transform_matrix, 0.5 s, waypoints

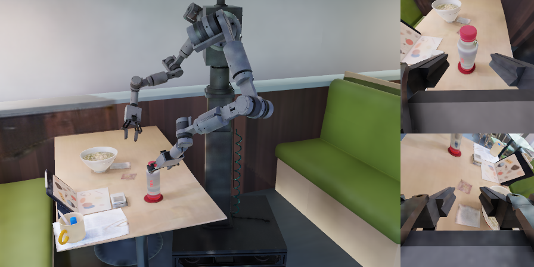R 535 -109 171, 2 76 -65, 90 27 34, 44. L 346 349 188, 35 -68 -64, -89 -46 1, 73. Base. Camera 225 1921 934, -4 -94 -34, -100 4 0
right matrix: -0.439 0.898 0.016 0.535 0.588 0.273 0.762 -0.109 0.680 0.344 -0.648 0.171; gripper: 0.044
left matrix: 0.300 -0.888 0.347 0.346 -0.571 -0.459 -0.681 0.349 0.764 0.007 -0.645 0.188; gripper: 0.073
base: 0.000 0.000 0.000

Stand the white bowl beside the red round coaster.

right matrix: -0.733 0.659 0.168 0.633 0.642 0.588 0.492 -0.137 0.226 0.469 -0.854 0.124; gripper: 0.045
left matrix: 0.301 -0.888 0.348 0.346 -0.571 -0.460 -0.680 0.350 0.764 0.007 -0.645 0.188; gripper: 0.074
